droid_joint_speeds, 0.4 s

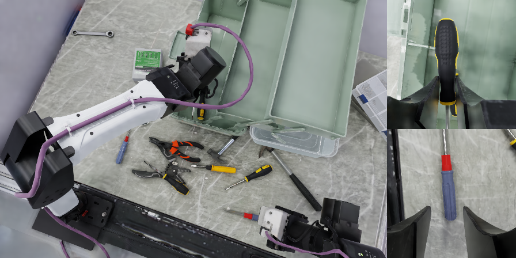R joints 4 60 32 -61 -35 -86, 131 -226 64, -2 57 -82, 100 3 -1, 41. L joints -32 112 85 -27 -25 -37, 437 91 109, 69 6 -73, 19 -98 10, 20. Camera 160 16 763, 20 6 -98, 33 -95 1

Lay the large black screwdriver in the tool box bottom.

[0.00, 0.00, 0.00, 0.00, 0.00, 0.00, 0.53, -0.03, 0.20, -0.19, 0.39, -0.04, -0.03, 1.00]
